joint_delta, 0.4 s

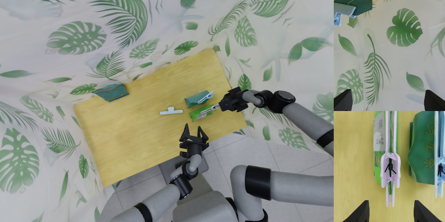R joints -9 129 -17 -132 40 -11 -52, 333 -303 290, 0 38 -92, 100 1 0, 36. L joints -117 26 -112 -139 -71 16 -53, 293 -104 369, 74 -35 -57, 55 81 21, 56. Camera 365 -7 1031, 5 -3 -100, -37 -93 1

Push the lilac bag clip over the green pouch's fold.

done
